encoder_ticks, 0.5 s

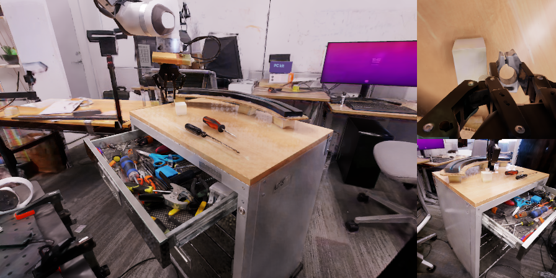R joints 3 35 17 -84 -7 118 -35, 681 217 82, 1 7 -100, -83 56 3, 26. Camera 177 -492 263, 66 64 -40, 69 -72 0
2086,2441,2242,1096,1973,3390,1648,26

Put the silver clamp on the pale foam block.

2082,2523,2237,1241,1970,3312,1627,0
